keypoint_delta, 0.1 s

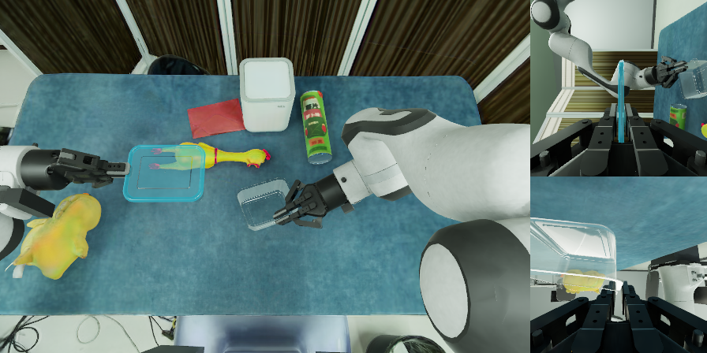R 50 745 201, -85 39 -35, 36 -3 -93, 8. L -259 542 233, 100 0 0, 0 100 -1, 9. Camera 840, 1 93 38, 100 -1 0

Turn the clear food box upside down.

R504485505493489514483487527 L500500500500492500500508500
